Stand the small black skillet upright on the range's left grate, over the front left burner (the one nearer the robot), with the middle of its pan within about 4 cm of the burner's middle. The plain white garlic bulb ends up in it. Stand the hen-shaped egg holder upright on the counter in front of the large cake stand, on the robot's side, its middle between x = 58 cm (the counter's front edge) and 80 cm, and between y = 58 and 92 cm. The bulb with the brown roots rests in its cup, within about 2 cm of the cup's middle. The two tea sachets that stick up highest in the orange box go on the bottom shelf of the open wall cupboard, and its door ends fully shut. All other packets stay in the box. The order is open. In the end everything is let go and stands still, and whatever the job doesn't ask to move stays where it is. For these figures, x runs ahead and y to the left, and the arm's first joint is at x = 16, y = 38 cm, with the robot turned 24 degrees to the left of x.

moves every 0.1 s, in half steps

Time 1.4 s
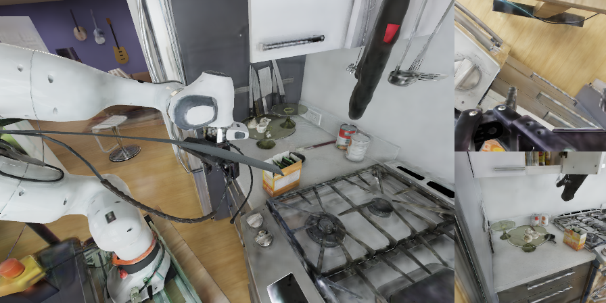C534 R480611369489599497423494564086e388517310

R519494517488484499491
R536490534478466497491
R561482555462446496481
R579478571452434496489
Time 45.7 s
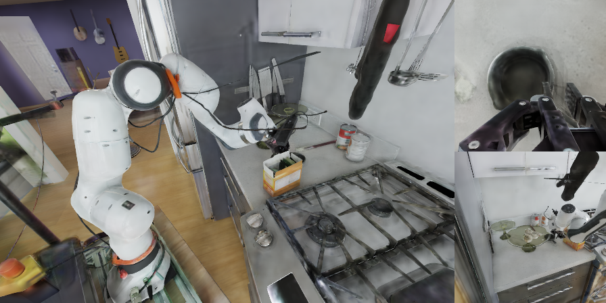C534 R558636423555584500447535423020e440525368

R528532505
R526530505
R524526505
R522524505
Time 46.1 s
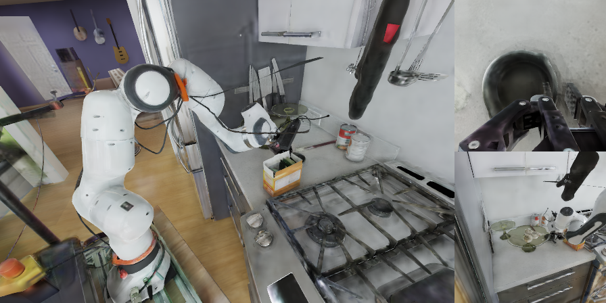C534 R561641423555584500447535423020e443528371

R518516505
R514510505
R508504506
R504500504
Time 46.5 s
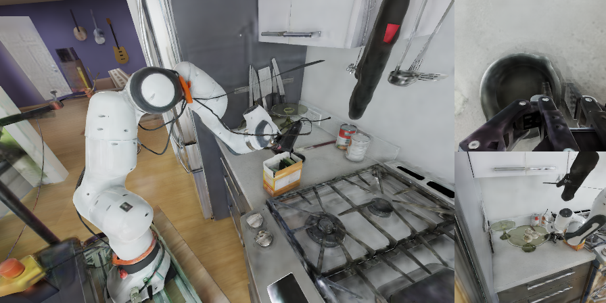C534 R563643423555584500447535423020e445530372

R502498504
R502496504
R502496504
R502496504
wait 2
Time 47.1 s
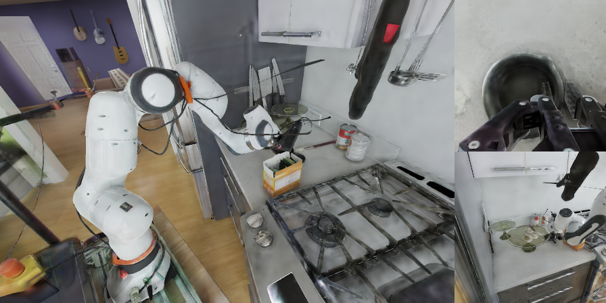C534 R563643424555583500447535423020e445530372

hold
hold
R500500500500502500480
R500500500500502500480
R500500500500502500483
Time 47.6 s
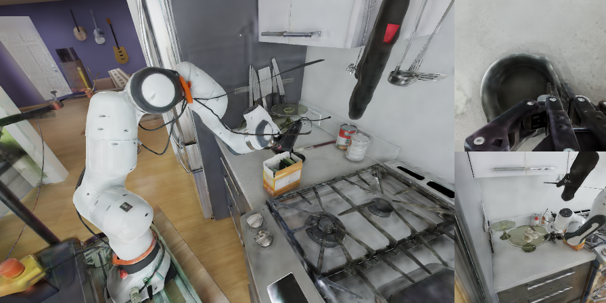C534 R563643424555583500447535423008e445530372

R500500500500502500492
R500500500500502500492
R500500500500500500492
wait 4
R502484498500508500492
R504470496500514500492
R506454494500522500492
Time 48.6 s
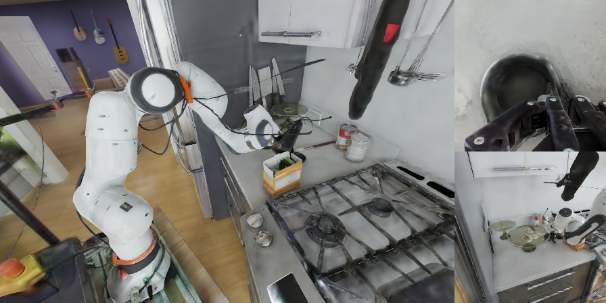C534 R564642424555583499445535424008e445530372

R506440494500526500492
R502438492500524498492
R498440490500522498492
R493454488500516500492
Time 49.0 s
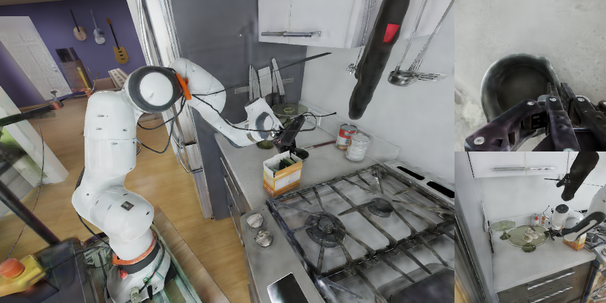C534 R565637424555583494439536430008e443529373

R491466486500512500492
R491474486500508500492
R491478486500508500492
R491478486498506500492
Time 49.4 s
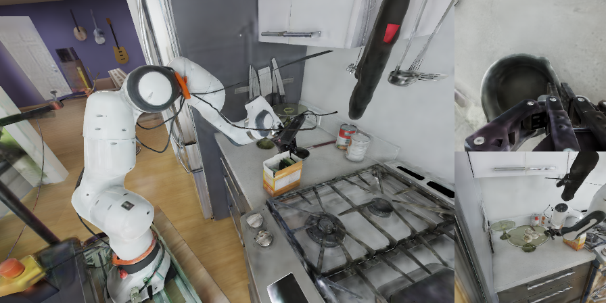C534 R565636424555583493437536431008e443529372

R491478488498506500492
R492480490
R494484494
R496492494
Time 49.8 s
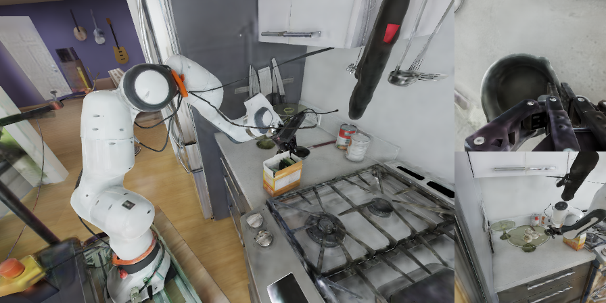C534 R565633423555583492435536433008e442528372

R496500494
R498504494
R498506496
R498504498
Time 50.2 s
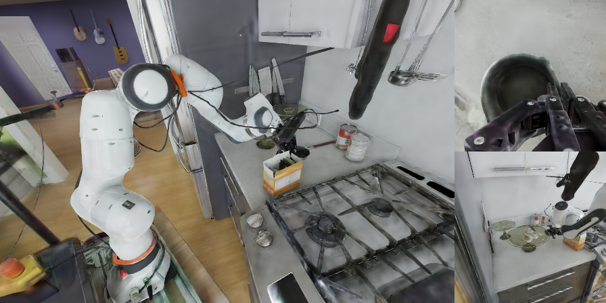C534 R564633422555583491435535433008e441528371

hold
hold
hold
hold
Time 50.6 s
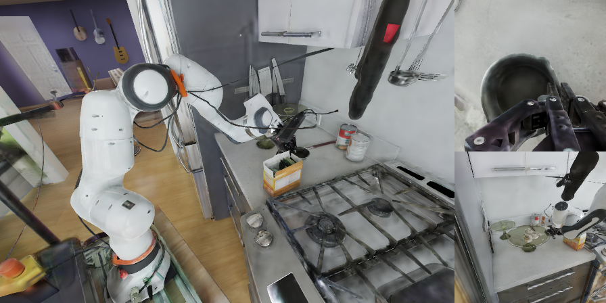C534 R564633422555583491435535432008e441527371

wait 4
R504474500502510500492
R506450496502520500492
R510426494500530500492
R512410491498536502492
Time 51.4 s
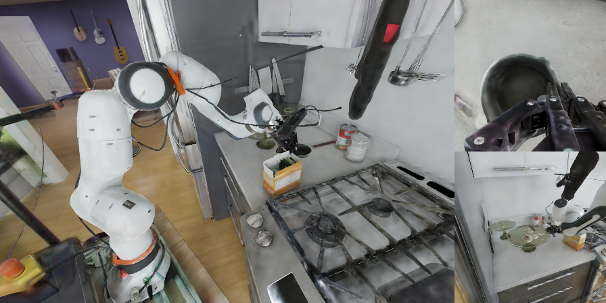C534 R565627421555583487430537439008e440526370

R510406490498538502492
R506410490500538502492
R489416474500536502492
R474420463500534504492
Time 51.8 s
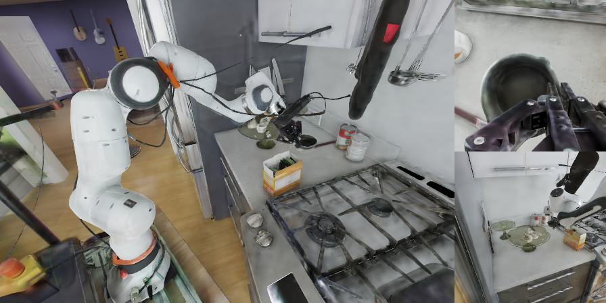C534 R565613418552582478421537451008e437523367

R445428428500528504492
R421430397500524504492
R418446360500522504492
R415464334500520506492
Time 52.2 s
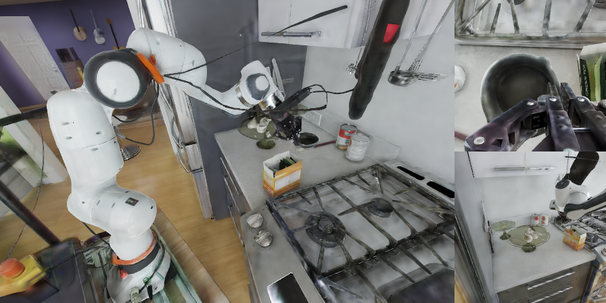C534 R558603404549582471415537462008e432518356

R426484319502520506492
R436496315502522506492
R444500314502522504492
R450500316502522504492
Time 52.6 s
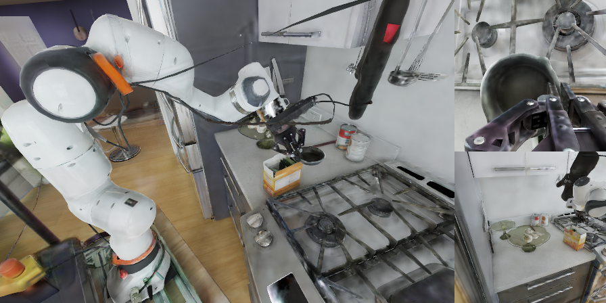C534 R551602376545583466411536472008e426513336

R466512321502520502492
R480526327502520502492
R507554352500516502492
R533578380500510500492
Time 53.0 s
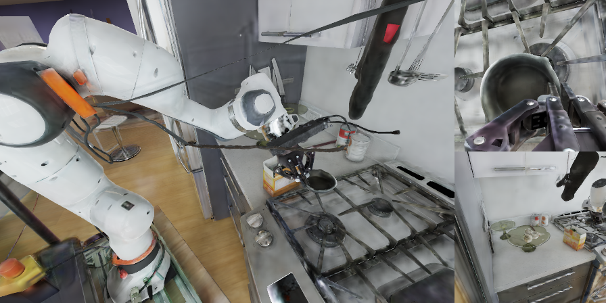C534 R549607350540584463408535482008e422512325

R544586418
R549586442496502498492
R545576466494502498492
R539568480492500498492
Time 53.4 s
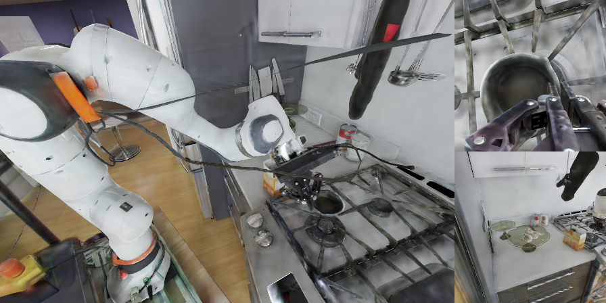C534 R552619341539584463408536484008e426512328

R534560491494502498492
R530554495
R526544493
R524534493
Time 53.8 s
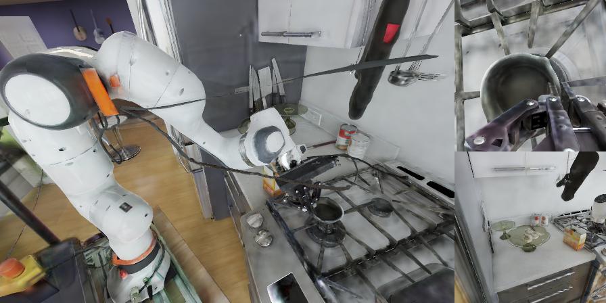C534 R553627341539584462408535483007e430513335

R522526491
R522522491
R522516491
R522510493
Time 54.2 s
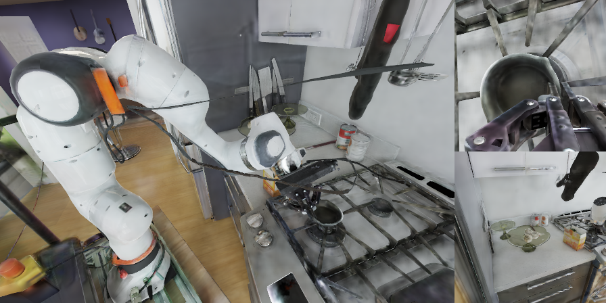C534 R553630341539583462408535483007e432514338

R520506493
R520504493
R520502493
R520502493
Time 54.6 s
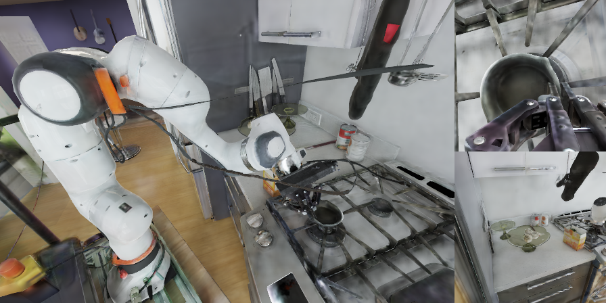C534 R553630341540584462408536483007e432514338

R518502495
R518500497
R514498499
R508498502
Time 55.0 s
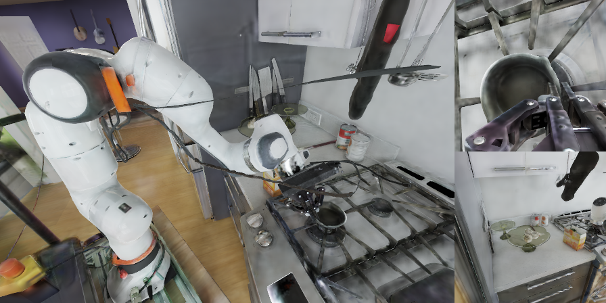C534 R555631340539583461408536485007e434514340

R504498502
hold
R496498502
R496498500
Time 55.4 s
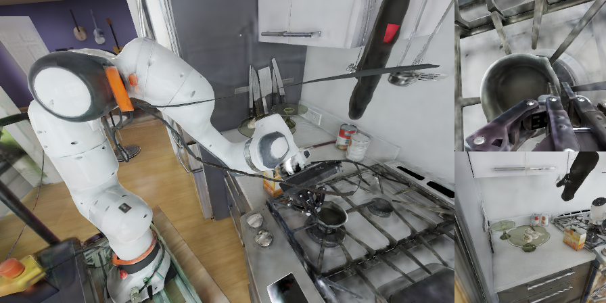C534 R556631340540583461408536484007e434515341

R496498500
R496498498
R496498500
R496498500
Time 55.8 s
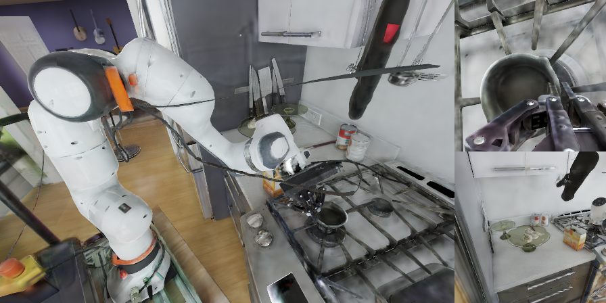C534 R556631340540583461408536483007e434515341

R496498502
R496498502
R496498500
R496498500
R496498500
R496500500
R496500498
R494502498
R494502498
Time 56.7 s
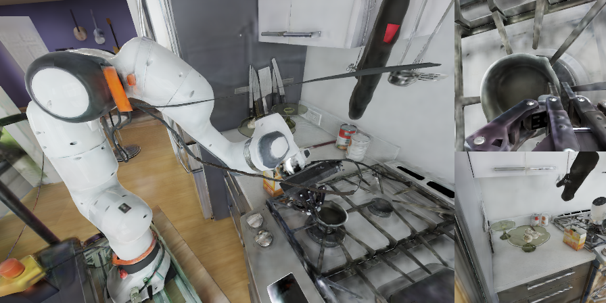C534 R556630340540583461408536484007e434515341

R496502498
hold
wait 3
R500504498
R500508500
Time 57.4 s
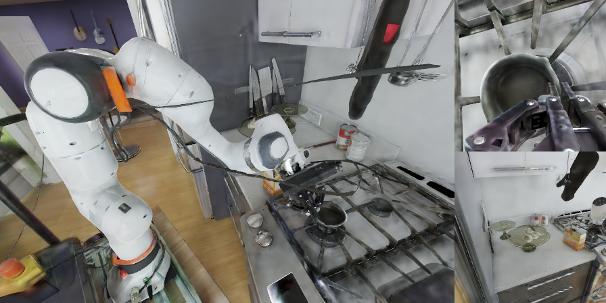C534 R555631340539583461408536484007e434515340

R500508500498500500514
R500506500498500500513
R502502500500500500513
R502502502500500500505
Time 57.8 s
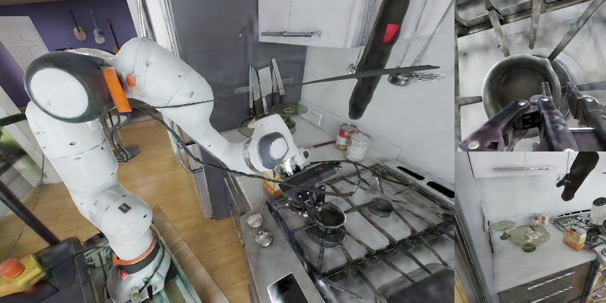C534 R555631340539583461408536484021e433514340

R491478514
R477452527
R468428547502504500508
R463410564504508500508
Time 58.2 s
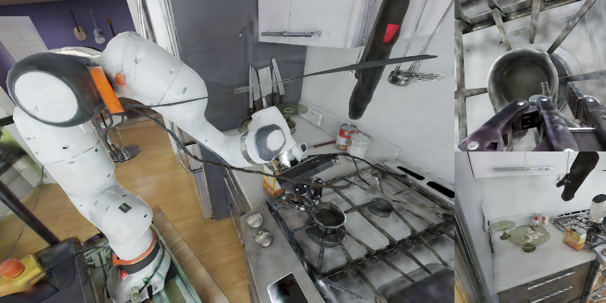C534 R553625344539584462408535484026e430513336

R466398592512518501524
R467396614518528503518
R472398629524534503534
R478400639524538503525
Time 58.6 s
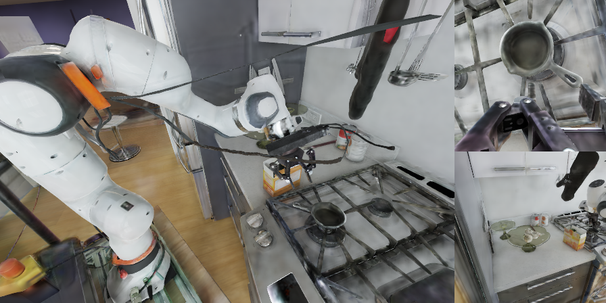C534 R547608360533589468406534497053e424512330

R480412645524542503530
R483420649524544505521
R485442657524546505519
R489460663524550507510
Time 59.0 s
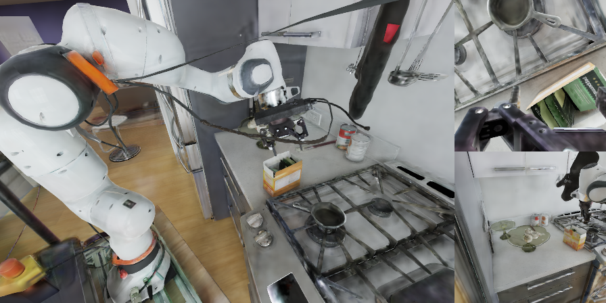C534 R542595383525595479406529519082e424512334

R494486670522552507507
R498502674522552507500
R500514678520552505500
R498520678520552505500
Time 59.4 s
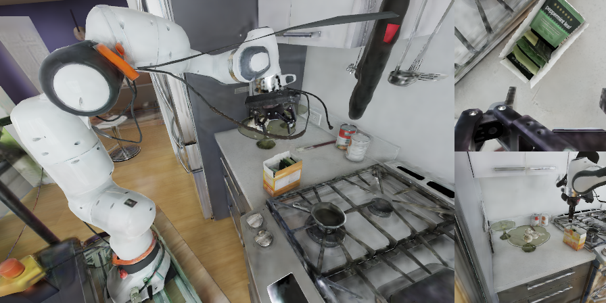C534 R537591408517598491412519543085e428514345

R498524678520550505500
R496526678518548507500
R496532678516544505500
R496536678514542505500
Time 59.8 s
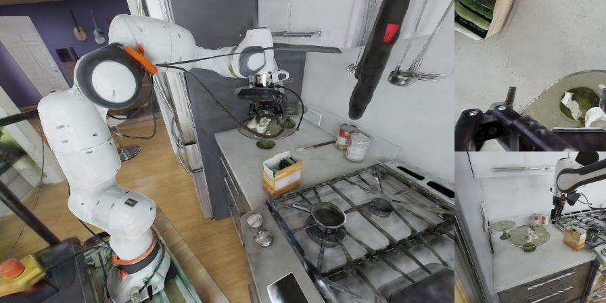C534 R533592434512599503421508561085e431517357

R497542668510538504500
R501544660508534504500
R506542636506528502500
R509540618504524502500
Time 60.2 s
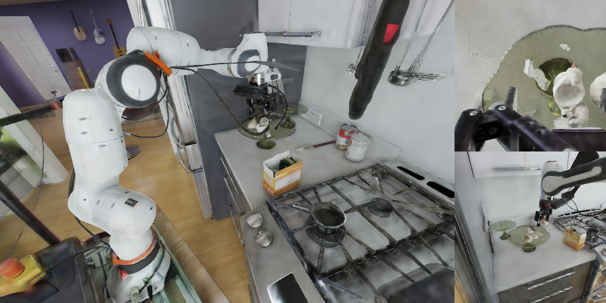C534 R530595455510599509429501571085e434523368

R512536588502520500500
R511532568500518500500
R512528544498514500500
R513526527496512500500
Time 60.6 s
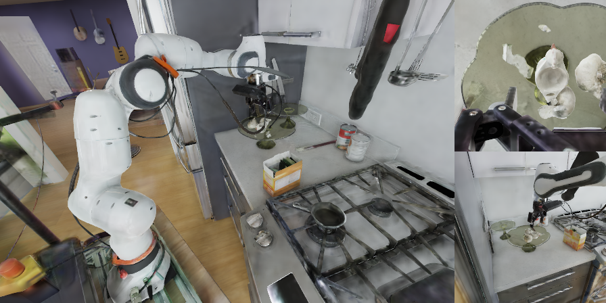C534 R530597464510599511432498573085e436526373

R513524517496510500500
R511524512496510500500
R510526510494510500500
R510526510494510500500
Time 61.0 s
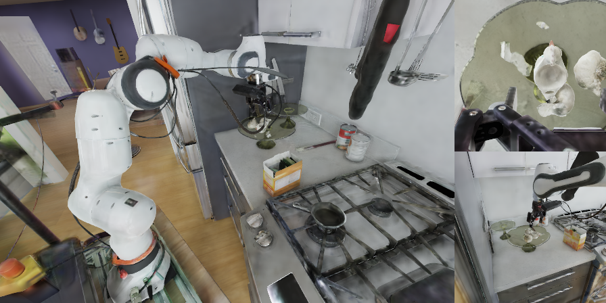C534 R530597465510599511433499575085e436527374

R510524508494508500500
R508518506496506500500
R506508504
R504498500
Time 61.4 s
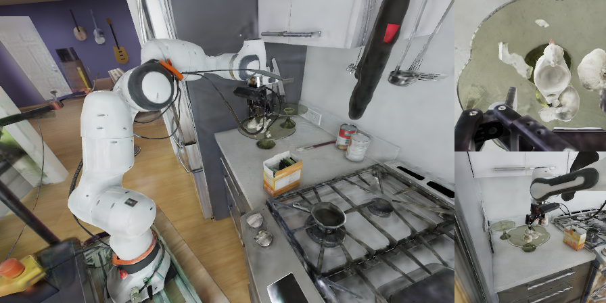C534 R532601466510599508436500577085e438529377

R502494498
R498492496
R496496496
R496498498
